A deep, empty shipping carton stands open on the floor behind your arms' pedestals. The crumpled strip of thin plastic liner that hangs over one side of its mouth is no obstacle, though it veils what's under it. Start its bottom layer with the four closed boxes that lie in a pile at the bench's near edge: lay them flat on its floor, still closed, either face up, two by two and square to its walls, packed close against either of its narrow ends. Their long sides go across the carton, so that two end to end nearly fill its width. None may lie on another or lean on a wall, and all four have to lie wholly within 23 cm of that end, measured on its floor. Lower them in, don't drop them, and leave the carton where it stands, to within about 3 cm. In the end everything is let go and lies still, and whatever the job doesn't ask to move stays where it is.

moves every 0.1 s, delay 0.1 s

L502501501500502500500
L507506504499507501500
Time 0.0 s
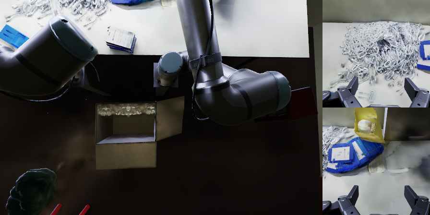C585 R537622405499589547600501501087 L358619407501587549600499500088

L517512508498514503500
L526520513496522505500
L536526515495530507500
L544532516495536508500
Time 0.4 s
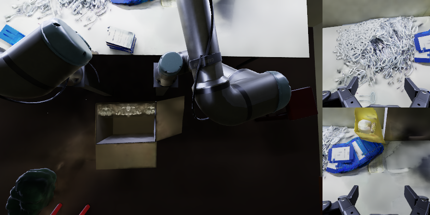C585 R537622405499589547600501501087 L363623409505588547599502485088

L554537514495542509500
L562542511495546509500
L571547507495550510500
L577550501496553510500
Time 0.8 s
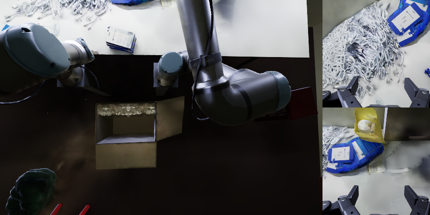C585 R537622405499589547600501501087 L385638415518593532573510432088

L581552493496555510500
L583553484497557509500
L582554475497557509500
L580554467497556508500
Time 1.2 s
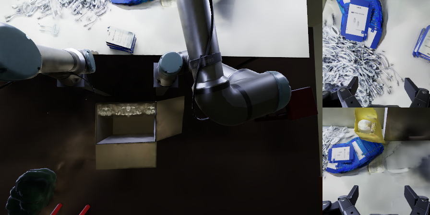C585 R537622405499589547600501501087 L411655414522596515519511402088

L574552460497554508500
L568549456498552506500
L559546453498548505500
L550541454498543504500
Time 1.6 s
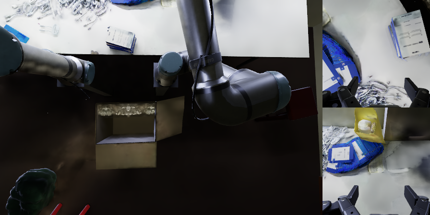C585 R537622405499589547600501501087 L442676398516599496444506418088

L540536457498537504500
L531529463499530503500
L522522471499522503500
L513513482500514502500
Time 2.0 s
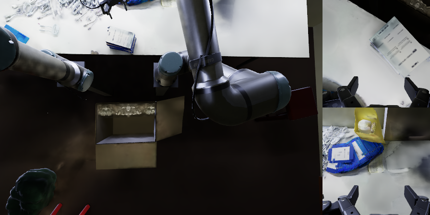C585 R537622405499589547600501501087 L456688383508599488413501451088

L505505493500506501500
hold
hold
hold
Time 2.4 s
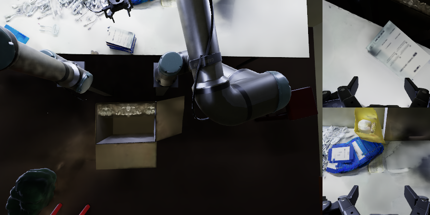C585 R537622405499589547600501501087 L459691380505599488409500458088

hold
R498501500
R491502499499499501500
R481505496499497502500
R471507493498495503500
R462510490497493503500
R454512487495492503500
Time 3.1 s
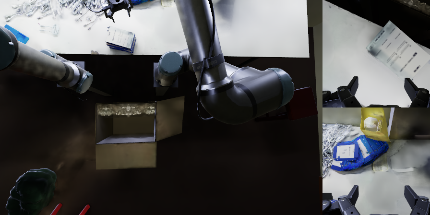C585 R530623403495589545600503505087 L459691380505599488409500458088

R448514482494491504500
R445516476494490504500
R443517470493489504500
R442519464493488503500
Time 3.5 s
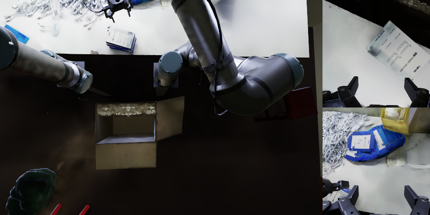C585 R511629396486592537598508516087 L459691380505599488409500458088

R443520458492487503500
R447522452491487502500
R451522448490487501500
R457522444491487499500
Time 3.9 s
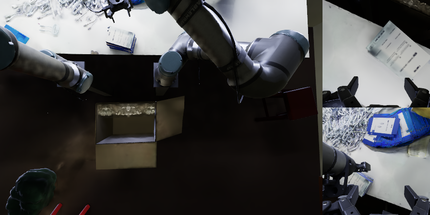C585 R491636380478595524594514531087 L459691380505599488409500458088

R463522441491486498500
R470523440491486497500
R477523440491486496500
R484523441493487495500
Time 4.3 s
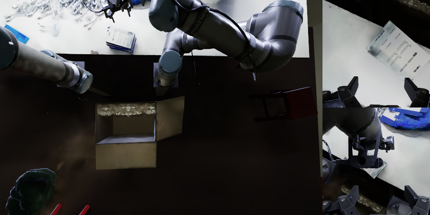C585 R479643361477597511589516543087 L459691380505599488409500458088

R490522444494487495500
R495522447495488494500
R500521451495488494500
R505519455496489493500
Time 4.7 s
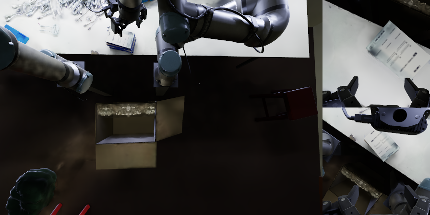C585 R475653338484599498580514558087 L459691380505599488409500458088

R508518461497490494500
R509516466498491494500
R510515472499492495500
R510513477500492495500
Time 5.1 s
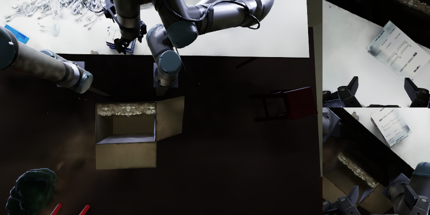C585 R478659324493600493574510567087 L459691380505599488409500458088

R510512481500494496500
R508509485500495496500
R506507490500497497500
R504504494500497498500
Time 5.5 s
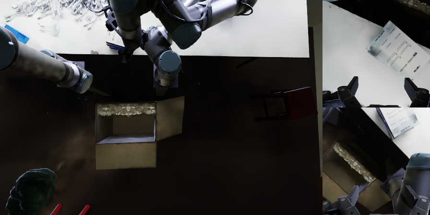C585 R481663318498600493569507572087 L459691380505599488409500458088

R502502497
hold
hold
hold
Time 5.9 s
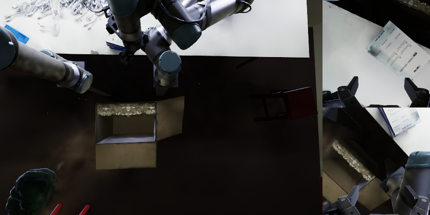C585 R482664316500600493567505574087 L459691380505599488409500458088

hold
R497505500503500498464 L500505500503507500500
R493510501505499495464 L499509501506513500500
R491514501507499494466 L499512501509518501500
R491514501507499494482 L499511501509518501500
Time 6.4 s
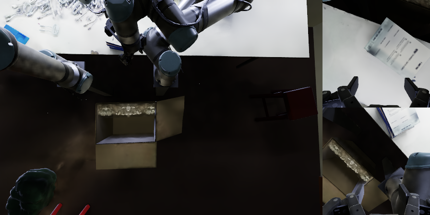C585 R481665316502600496567502574070 L459692381505599491406501465088

R495509500505500496500 L500507500506512501500
R494509501506500496500 L499507500506512500500
R494510502507499496500 L499509500507513500500
R492514503509498494500 L499512500509518501500
